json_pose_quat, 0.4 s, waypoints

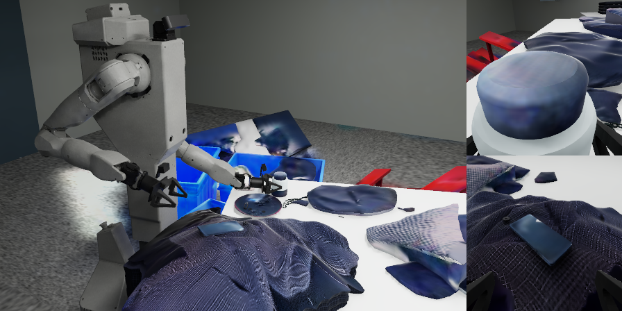R 294 -320 308, 94 -1 -33, 0 -100 1, 89. L 462 481 60, 93 35 -9, 35 -94 0, 83. Camera 962 -1594 994, -32 88 -34, 94 34 0
{"right": {"position": [0.294, -0.320, 0.308], "rotation": [0.005, 0.815, 0.001, 0.580], "gripper": 0.089}, "left": {"position": [0.462, 0.481, 0.060], "rotation": [0.121, -0.725, -0.133, -0.665], "gripper": 0.083}}

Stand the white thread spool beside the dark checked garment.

{"right": {"position": [0.306, -0.290, 0.317], "rotation": [0.030, 0.838, 0.089, 0.538]}, "left": {"position": [0.462, 0.474, 0.082], "rotation": [0.118, -0.727, -0.131, -0.663], "gripper": 0.072}}
